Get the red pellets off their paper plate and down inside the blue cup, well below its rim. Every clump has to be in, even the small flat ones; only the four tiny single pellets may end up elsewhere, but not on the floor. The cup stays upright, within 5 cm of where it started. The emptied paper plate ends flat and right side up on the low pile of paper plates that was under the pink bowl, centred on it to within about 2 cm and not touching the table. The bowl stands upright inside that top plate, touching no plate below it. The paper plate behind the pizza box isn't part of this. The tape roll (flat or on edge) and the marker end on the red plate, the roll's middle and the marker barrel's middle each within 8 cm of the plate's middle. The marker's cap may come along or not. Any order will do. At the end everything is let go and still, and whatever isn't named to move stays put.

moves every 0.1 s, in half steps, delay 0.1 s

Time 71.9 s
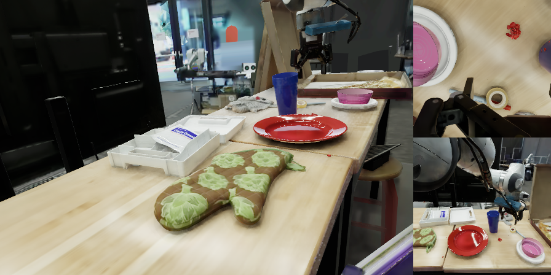C519 R593540492505600496401504486088e610444379

R448504541487536503500
R454506536488534501500
R456504532488532501500
R459506529488528501500
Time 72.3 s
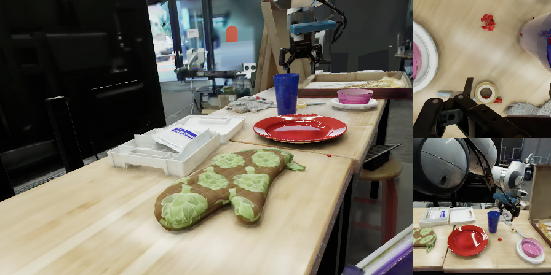C519 R586540495501600492400501500088e607448385

R467506526490522500500
R473508524492520499500
R476508521492520499500
R476508519492518499500
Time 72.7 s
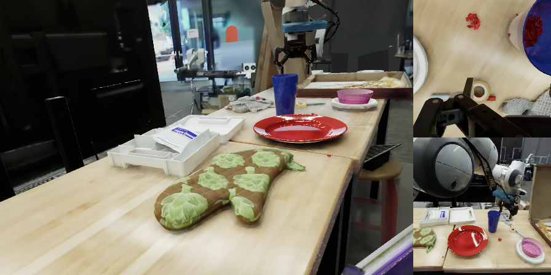C519 R582539497499599490400500508088e606450388

R478508517492518499500
R478510517492518499500
R480510516493516498500
R486512514493514498500
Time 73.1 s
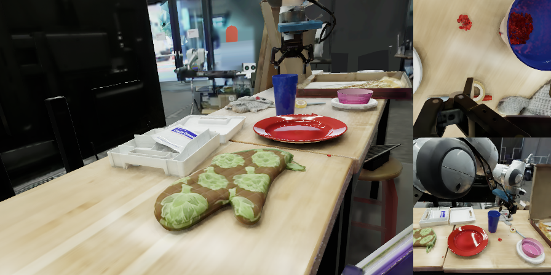C519 R579539498497599488401499513088e605451390

R491512512495512497500
R495512509495510497500
R496510508495508497500
R496510508495508497500
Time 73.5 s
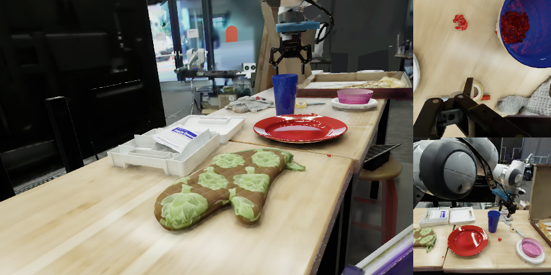C519 R579539499497599488401499515088e605452391

R497510510496506498500
R499508508
R502504506
R504500505
